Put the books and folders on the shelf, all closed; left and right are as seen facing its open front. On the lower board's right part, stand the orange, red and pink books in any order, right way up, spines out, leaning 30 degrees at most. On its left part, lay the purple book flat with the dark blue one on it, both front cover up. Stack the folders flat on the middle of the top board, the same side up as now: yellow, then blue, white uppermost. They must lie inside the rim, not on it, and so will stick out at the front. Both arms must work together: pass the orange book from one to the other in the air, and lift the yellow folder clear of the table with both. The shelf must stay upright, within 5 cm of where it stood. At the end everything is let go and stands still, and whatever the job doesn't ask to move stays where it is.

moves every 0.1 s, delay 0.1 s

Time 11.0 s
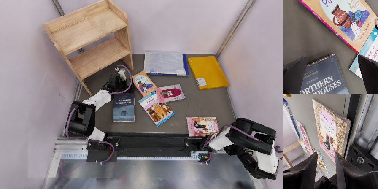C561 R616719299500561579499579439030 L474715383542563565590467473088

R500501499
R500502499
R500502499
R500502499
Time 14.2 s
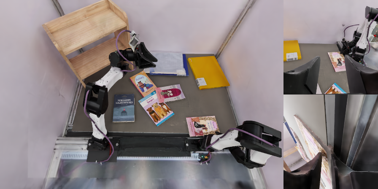C561 R617735308499560580497580440015 L515639376596481481477476406042

R499481505517501498490 L500498502
R498475506522501500490 L500498502
R498465506525501500490 L500498501
R498459506525501500489
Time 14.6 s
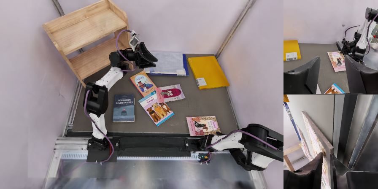C561 R617732308500550586499586450011 L516639377596481482477475406042

R498451505524500499490
R498445505523501500492
R494450516517495503494
R490457526510489506495
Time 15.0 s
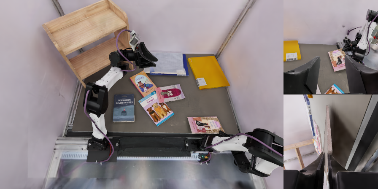C561 R618721308500534594501594466005 L516639377596480482477475406042

R485459539504484508500
R484458546500481508500
R483456548499482507496
R483454548500484507496
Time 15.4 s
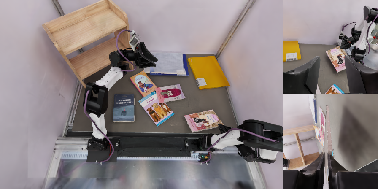C561 R613712318479534592511594467005 L516639377596480482477475406042

R479450548502484505496
R477447549504484503496
R471439549508481500496
R467434548510480499496
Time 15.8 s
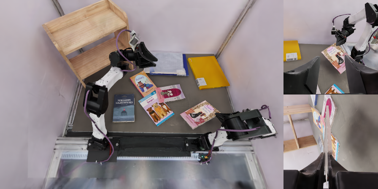C561 R608703330460538584524592469005 L516639377596480482477475406042

R462428545515478497496
R459425543518477497496
R455422540522476496496
R453421537524475496496
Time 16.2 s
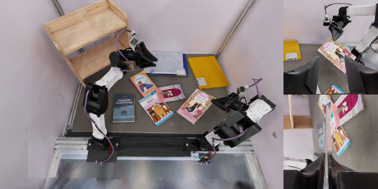C561 R595682345439536571544589493005 L516639377596480482477475406042

R452420534528475495496
R453420532531474493496
R452421531535474493496
R451420530537473493496
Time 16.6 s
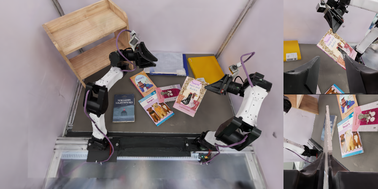C561 R579660354423529557552581528005 L516639377596480482477475406042

R451422530538474495496
R452423530538475495496
R454428528538478496496
R455431526538480496496
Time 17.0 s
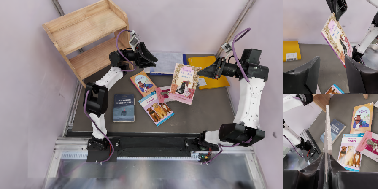C561 R563638361412520543546560566005 L516639377596480482477475406042

R462441523534484498496
R468449522531488499496
R478463519524493500496
R484471517519496500496
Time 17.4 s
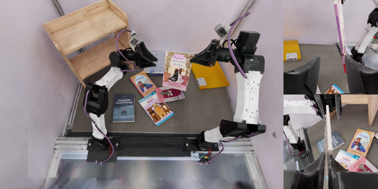C561 R552623365406512533535539585005 L516639377596480482477475406042

R491480515515498500496
R496486514512500499496
R498491512509501499496
R499493512508501499496
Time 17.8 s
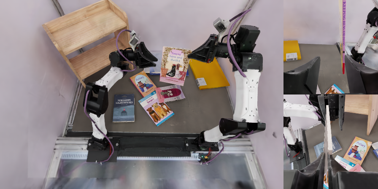C561 R548617367405509530531530590005 L516639377596480482477475406042

R499494511507501499496
R499495510507500500496
R499496510506500500496
R499496507506500500496
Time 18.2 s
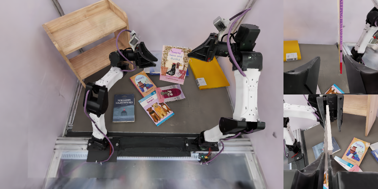C561 R548616368405508531532527591005 L516639377596480482477475406042

R499498505504500500496
R500500503
R500502502
R501503501
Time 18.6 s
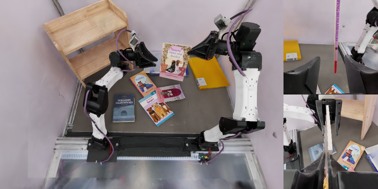C561 R548615369405507531532522592005 L516639377596480482477475406042

R501504500
R500504500
R500504500
R500503500
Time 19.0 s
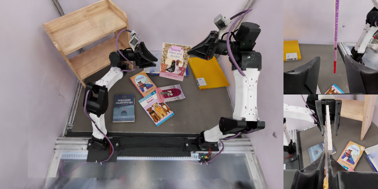C561 R548615370405507531532522592005 L516639377596480482477475406042

hold
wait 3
L511497495500501499500
L523494490500503498500
L533490486500505497500
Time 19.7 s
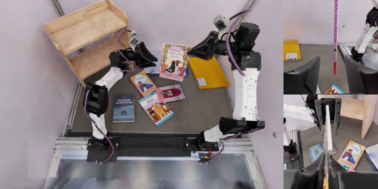C561 R548616370405507531532523592005 L516639377596480482477475406042

L539486485500506497500
L533485490501504496500
L527487498500502497500
L518496505498500498482
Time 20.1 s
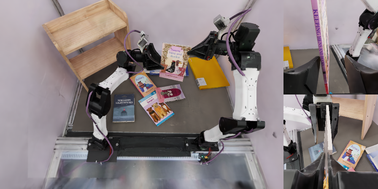C561 R548616370405507531532523592005 L526635369594478473469478408042

L512502510497499499482
L509504511497498500486
L507503508
L507502507
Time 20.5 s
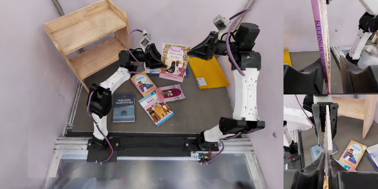C561 R548616370405507531531524592005 L528634369594477474469477408024

L506501506
L506501505
L504503505500500499476
L503503504500500500476
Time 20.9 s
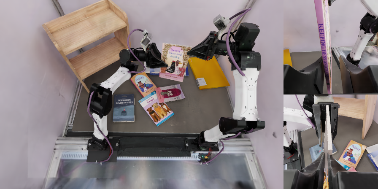C561 R548616370405507531532524592005 L529634370594477475469476408019

L501502502500500500485
L499500499500500500495
L499500499500500500495
L499500499500500500495
R500499499500500500522
R500499500500500500522
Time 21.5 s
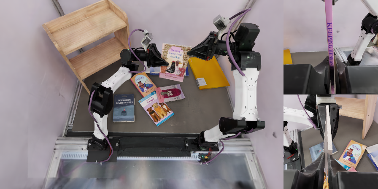C561 R548616370405507531531524592005 L530635371594477475470476408005

R500499500500500500519
hold
hold
hold
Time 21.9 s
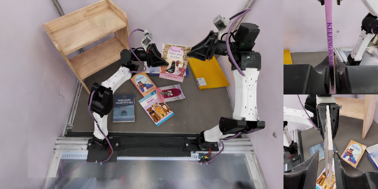C561 R548616370405507531531524592025 L530635371594477475470476408005

hold
R507498497500500500506
R514498495500500500506
R524497492500500500505
R532496488
R523499489 L498500503502497497495
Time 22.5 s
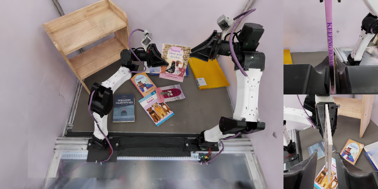C561 R552614369406507533534522591031 L530635371594477475470476408005

R512504491497496501500 L497500508504493494495
R501508493495495502500 L494500520509481487495
R499505495496495502500 L491495530514471481495
R496518503488499501500 L485490539519458477495
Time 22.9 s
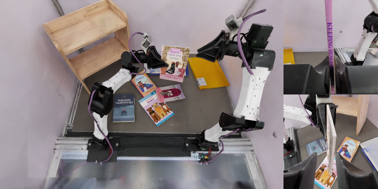C561 R557614368406508534535521591031 L531640373595474481475476406005

R493532509481502499500 L480480544524449474495
R489559520470508495500 L473477547525442476495
R487583530461514490500 L469475548525437479495
R488600537458519484540 L464478545522435485495
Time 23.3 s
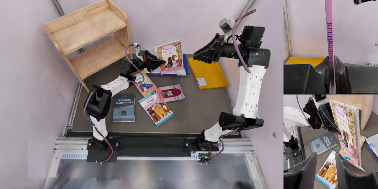C561 R554622369407515533536532588031 L527644385589459518515489402005

R490604538460521479540 L461480541519434489495
R493605539466523474540 L453482536515433494495
R495606538470523471514 L447483533512431498495
R497606538476523469509 L441487527507432503495
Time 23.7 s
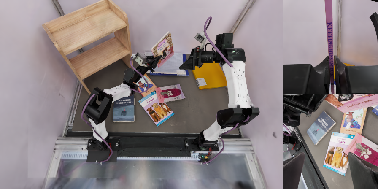C561 R549651377417545534555553565078 L521647397564451559567498426005

R499604539482523467500 L437489521503432507495
R500603539488524466500 L434494515498434512495
R500602540492523465500 L433498510493436515495
R501597539498523466500 L435500505487439518495
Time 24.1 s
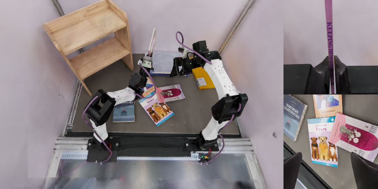C561 R545682384442575531579543544083 L507650403522456587597508479005

R502593539502522467500 L439499502483442520495
R504580534506521471500 L446503500479447521495
R505567532509519474500 L452511498475452522495
R505547528510516481500 L462516497474461522495
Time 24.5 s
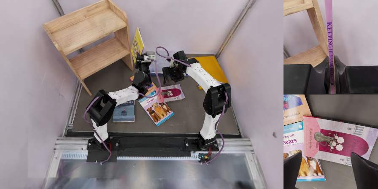C561 R543710390472590533593517532083 L490650403477469592592525531005

R506532524510513486500 L470514496475469520495
R506518518508511492500 L480507497481478515495
R506511513506508495500 L486501499486485512495
R505508509504507497500 L494497502492492508495
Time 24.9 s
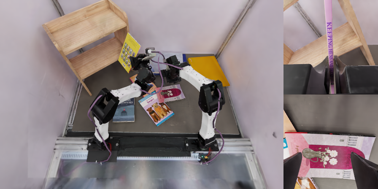C561 R543719395487591540597503525083 L480655401451484586572548550005

R504509505503505497500 L499495504496497506495
R503509504502505498500 L503493506499500504495
R503509503501504498500 L505492508501502503495
R502508502501504499500 L506491509502503502495
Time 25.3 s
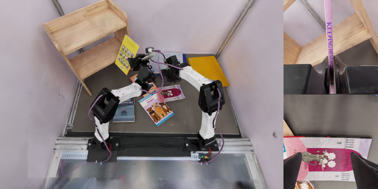C561 R544719396489590542597501523083 L478656400446488583566555551005

R501506501 L506491509502503501495
R501503501 L506492508502503501495
L504494507502503502495
L503497505501503502495
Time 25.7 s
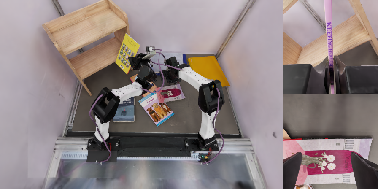C561 R545721397491590543598500520083 L479655401446487583566555551005

L502499504
L500499502
hold
hold
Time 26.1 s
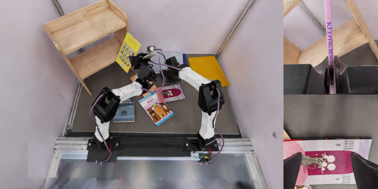C561 R545721397491590544598500519083 L480654402449486585566556550005

hold
hold
R496504507500499500500 L489498509
R493508515 L478496518
R492515520 L466496534
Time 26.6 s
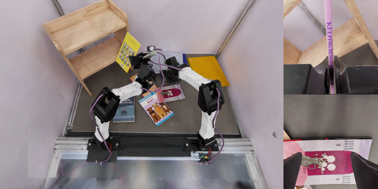C561 R544722397492590543598500519083 L479655403449486585566557549005

R492516523 L461493543
R494514519 L462490549504502496495
R495512518503499502500 L467492552505503494495
R496508515504499502500 L481499557506504492495
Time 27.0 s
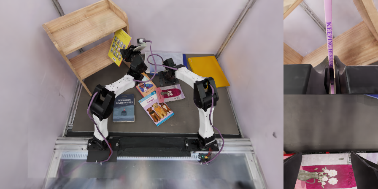C561 R543731400493591540598499519083 L464652416446485583564556552005

R497506513504499502500 L492506562506504490495
R499506507503499501500 L504507558508504488495
R501505502 L510506551509504486495
R503504494 L510504534509503487495
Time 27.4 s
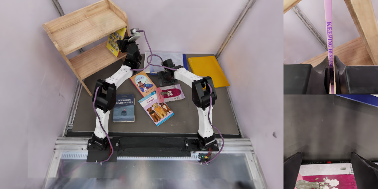C561 R542733403492590542598500519083 L460653435446485583569547555005

R505503487501498500500 L508502521509502487495
R506502480500496500500 L509504511505502492495
R507503473498495500500 L509506506504502494495
R510503461496492499500 L508507503502501496495
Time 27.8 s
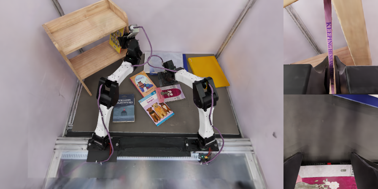C561 R542734403490588546598500520083 L460653442444484581574535558005

R512503451495491499500 L507510502
R515504443495490499500 L505509501501501499514
R516503441495490499500 L504508500500501499511
R516503443495491499500 L503506498500501500522
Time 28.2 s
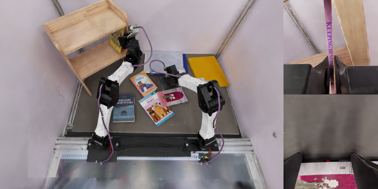C561 R545734394489588547597499524083 L460654443444484581575532558005

R516503445495492499500 L503506498499501500513
R517503447495494499500 L506506494499502500510
R519503446496495499500 L509507491
R521503446496498499500 L515506484498502501500
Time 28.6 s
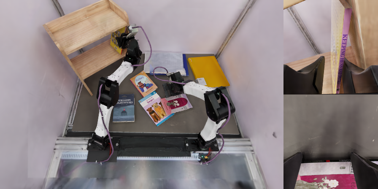C561 R551734378487588546596500528083 L459654442443484581575531559026

R522504447496499499500 L519502478
R522504449496502499500 L527495467
R523504450496505500500 L530488457
R524504449496508500500 L519483462504498497500
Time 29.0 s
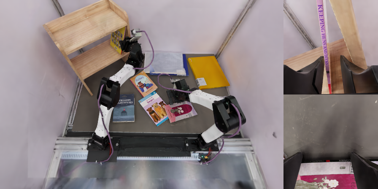C561 R557733365487588546596500528083 L465659439447486584576536554027

R526504448496511499500 L507480471505497496500
R527505447495514499500 L497484481504496496500
R528505447495516498500 L493491485502495497500
R525506451495515498500 L493494487501495498500
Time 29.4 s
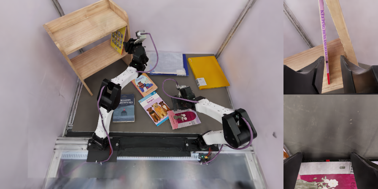C561 R563733353490587548598501519083 L471656434449484584578534553027

R523506456495515498500 L493494487501495498500
R519506463495513498500 L494494489502496498500
R517506468494512498500 L495493492502497498500
R514505474494509497500 L498495495
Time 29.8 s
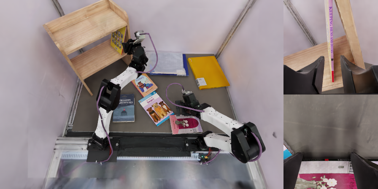C561 R567733343495587548600502506083 L469655432445485582576533557027

R512505478495507497500 L501499498
R510505482495504497500 L502502501
R509504485496503497500 L503504502
R508502488496502497500 L503504502
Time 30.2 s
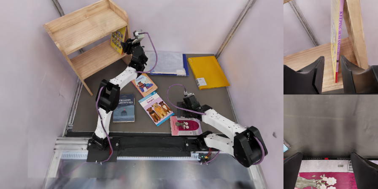C561 R568733340498588548600502501083 L468654430443484581575530559027

R508501490496501497500 L503504502
R507496494496501497500 L503504502
R506491498497501498500 L503504502
R506480501497501498487 L503503502
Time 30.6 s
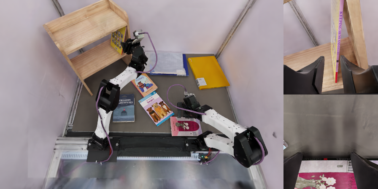C561 R569733339499589546600501500083 L468654430443484581575530559027

R504469503498501499487 L503503502
R500472494497495492490 L503503502
R497480483495489485500 L502503502
R495489467492481476500 L502503502
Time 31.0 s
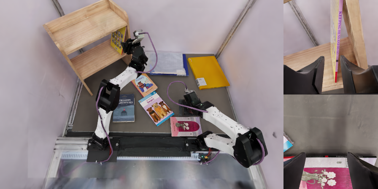C561 R569727341500589546600501499070 L468654430444484581575530558027

R495492459491476469500 L501503502
R499491458494474466460 L501502502
R502488460498473465460 L501502501
R506486463502472466471 L501502501
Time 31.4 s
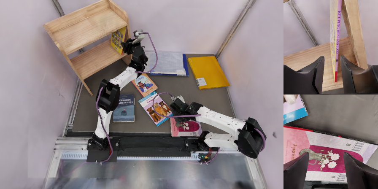C561 R562725330508591540594479529059 L468654430444484581575531558027

R507485465505471467500 L501502501
R507484468508470469500 L500502501
R507484471511470471500 L501502501
R506483473514469474500
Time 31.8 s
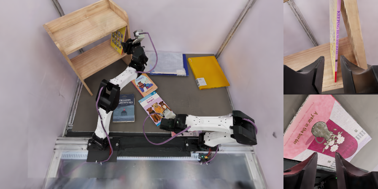C561 R558724315519586547563452562030 L468654430444484581575531558027

R505483475516469477500
R503482477518470481500
R502482480519471485500
R501482485518475489500
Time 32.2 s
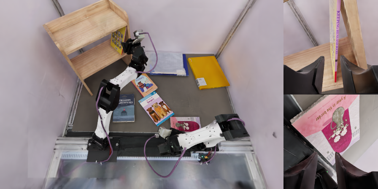C561 R557724304514576563525435572030 L469654431444484581575531558027

R501482490517479492500
R502482496515486495500
R502483500513490497500
R503483504510494498500 L499498499
